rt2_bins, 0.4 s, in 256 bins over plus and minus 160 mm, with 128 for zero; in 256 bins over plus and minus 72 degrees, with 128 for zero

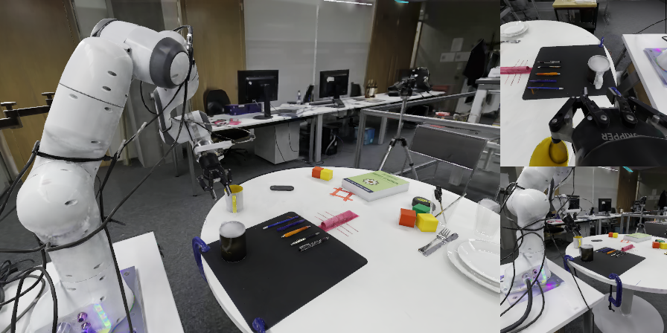R 407 198 149, 2 -75 -66, -100 -1 -2, 48. Camera 129 -579 578, 42 83 -36, 88 -47 -3

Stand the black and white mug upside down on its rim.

0 128 128 128 128 129 128 114
